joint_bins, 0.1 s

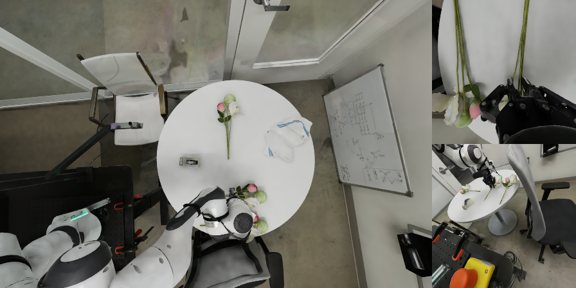R joints 1 61 5 -83 -7 143 7, 687 65 39, -2 2 -100, -2 100 2, 31. Camera 622 292 961, 0 7 -100, 100 -8 0

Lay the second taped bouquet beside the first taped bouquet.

128 129 128 129 128 128 128 1
